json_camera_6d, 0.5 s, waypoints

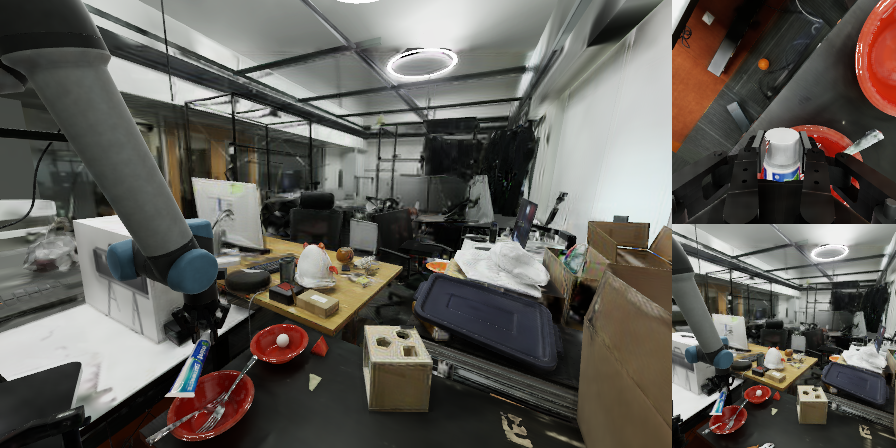R -335 289 638, -1 98 20, 98 -2 18, 29. Camera 556, 2 -98 -19
{"arm": {"position": [-0.335, 0.289, 0.638], "rotation": [-0.178, -0.196, 0.964, 0.984, -0.022, 0.177], "gripper": 0.029}}

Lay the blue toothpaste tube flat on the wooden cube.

{"arm": {"position": [-0.155, 0.264, 0.701], "rotation": [-0.436, -0.182, 0.881, 0.900, -0.071, 0.430], "gripper": 0.000}}
